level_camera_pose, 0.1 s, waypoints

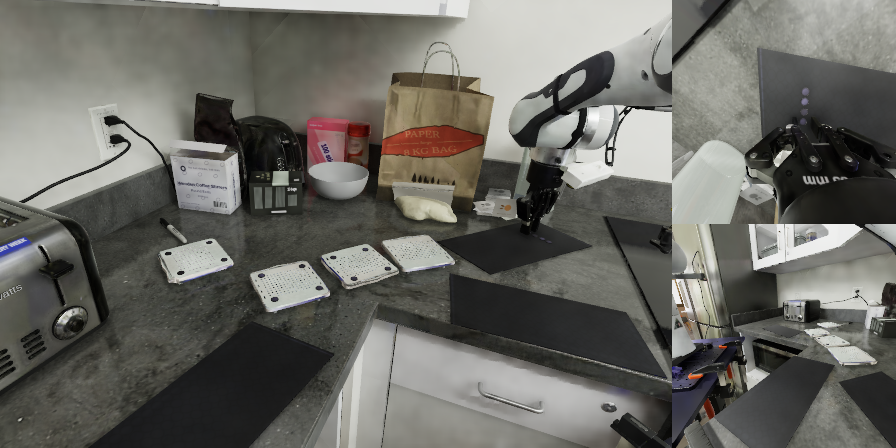R 476 430 842, 0 100 0, -83 0 -56, 28. Camera 447, 1 46 89, 100 -3 0
R619608460500600500417500444028

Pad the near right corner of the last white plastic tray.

R619610461499600500416500445028
